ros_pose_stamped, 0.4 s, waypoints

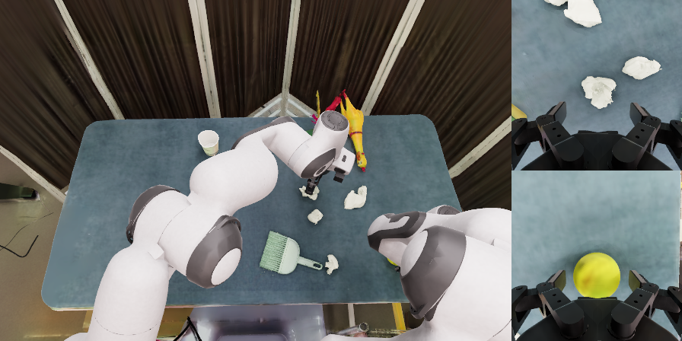R 311 -468 39, 0 0 -100, -98 17 0, 85. L 542 -217 98, 0 0 -100, -91 42 0, 85. Camera 58 -17 1074, 47 -1 -88, -1 -100 0
right_pose: {position: {x: 0.3106, y: -0.4675, z: 0.0386}, orientation: {x: 0.643, y: -0.766, z: 0.002, w: 0.001}}
right_gripper: {position: 0.0850}
left_pose: {position: {x: 0.5421, y: -0.2169, z: 0.0981}, orientation: {x: 0.537, y: -0.844, z: 0.000, w: 0.002}}
left_gripper: {position: 0.0849}

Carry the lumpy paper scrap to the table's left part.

right_pose: {position: {x: 0.3107, y: -0.4781, z: 0.1176}, orientation: {x: 0.643, y: -0.766, z: 0.002, w: 0.002}}
left_pose: {position: {x: 0.5421, y: -0.2169, z: 0.0981}, orientation: {x: 0.536, y: -0.844, z: 0.001, w: 0.002}}
